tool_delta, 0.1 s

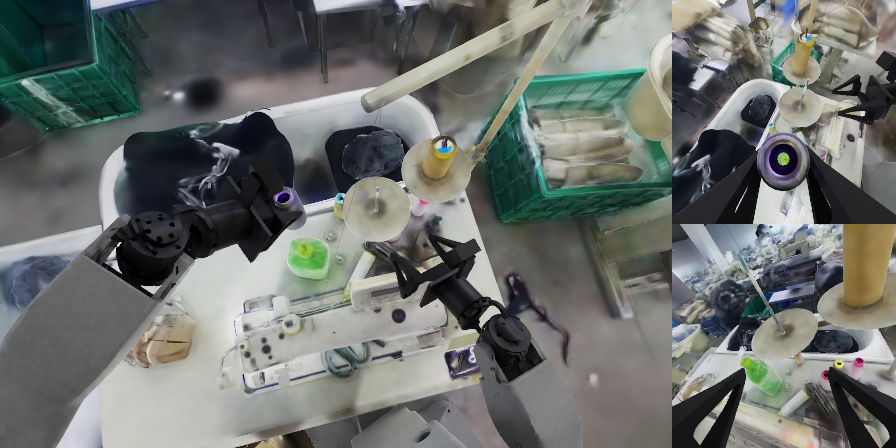R 145 704 138, -53 36 77, 84 31 44, 89. L -74 565 178, 63 64 44, 59 -3 -80, 43. Camera 1041, 0 97 26, 100 0 0

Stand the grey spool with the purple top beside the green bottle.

R497499500 L468495505497499504493
